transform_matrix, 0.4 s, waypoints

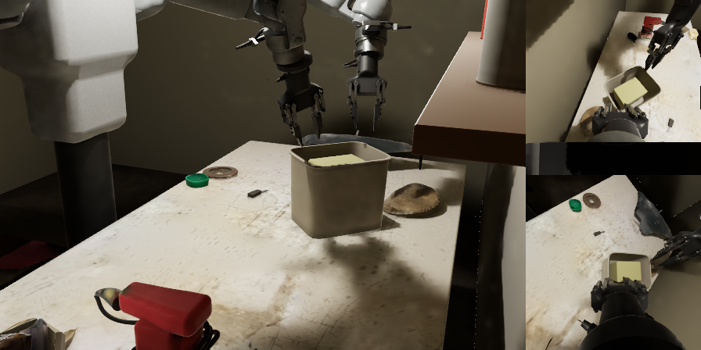R 555 63 219, 10 36 -93, 69 65 32, 42. L 642 225 217, 12 -46 -88, -97 -22 -1, 41. Camera 872 -959 505, -36 87 -33, 92 38 0
right matrix: -0.722 0.686 0.095 0.555 0.668 0.653 0.357 0.063 0.183 0.322 -0.929 0.219; gripper: 0.042
left matrix: 0.193 -0.974 0.115 0.642 -0.861 -0.225 -0.456 0.225 0.470 -0.011 -0.883 0.217; gripper: 0.041

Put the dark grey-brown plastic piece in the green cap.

right matrix: -0.722 0.686 0.092 0.555 0.666 0.653 0.360 0.063 0.187 0.322 -0.928 0.218
left matrix: -0.076 -0.996 -0.037 0.496 -0.871 0.084 -0.483 0.237 0.485 -0.004 -0.875 0.196; gripper: 0.042
